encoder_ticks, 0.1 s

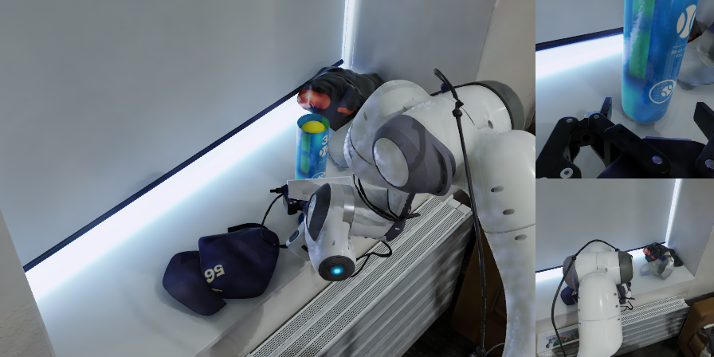R joints 1 43 -3 -115 -147 125 -12, 709 -114 63, 84 -47 -26, -49 -87 0, 88. Camera -168 588 1081, 63 -41 -66, -55 -84 0
2063,2540,2017,743,376,3474,1914,88

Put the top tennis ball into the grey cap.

2061,2542,2016,749,382,3480,1910,88
